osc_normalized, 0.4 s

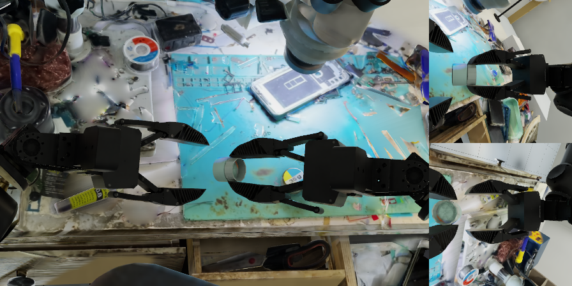R 463 -10 107, -1 89 -45, 87 23 43, 32. L 457 42 95, 37 -88 -29, -87 -22 -44, 58. Camera 0 10 872, 54 3 -84, 26 -96 14

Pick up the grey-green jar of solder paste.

[0.000, 0.000, 0.000, 0.000, 0.000, 0.000, 1.00, 0.055, -0.145, -0.051, -0.014, 0.012, 0.014, -0.22]
